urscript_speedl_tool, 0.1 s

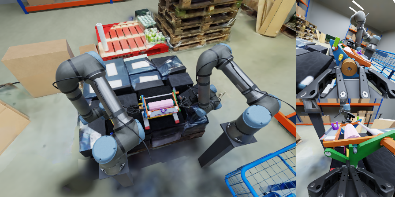R 250 1030 701, -84 50 -19, -22 0 98, 0. L -59 986 653, 98 1 21, 20 -39 -90, 47. Camera 1146, -1 79 61, 100 1 0

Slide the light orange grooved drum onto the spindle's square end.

speedl(in_tool([0.000, 0.000, 0.000, 0.00, 0.00, 0.00]), a=5) # right
rq_move(255) # right
speedl(in_tool([0.001, -0.001, 0.013, 0.00, 0.00, 0.00]), a=5) # left
rq_move(236) # left
